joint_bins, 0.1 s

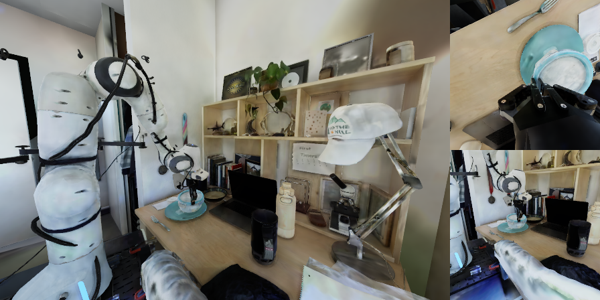R joints 7 5 10 -148 17 159 17, 449 155 106, 7 16 -98, 27 95 17, 12. Camera 89 -570 505, 64 76 -12, 77 -64 0

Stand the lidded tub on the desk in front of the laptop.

128 128 128 128 128 128 128 0
